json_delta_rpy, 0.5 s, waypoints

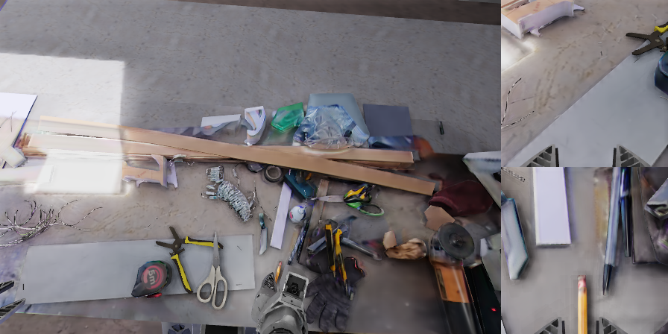R 396 -146 44, 32 -12 -94, -35 -94 0, 21. L 380 410 154, 48 -47 -74, -70 -72 0, 38. Camera 436 -53 706, 38 -4 -92, -1 -100 4

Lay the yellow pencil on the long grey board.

{"right": {"position": {"x": -0.2, "y": -1.5, "z": -26.2}, "rotation": {"roll": -0.1, "pitch": 0.3, "yaw": 0.3}, "grip": 0.17}, "left": {"position": {"x": -0.1, "y": 0.0, "z": -0.1}, "grip": 0.31}}
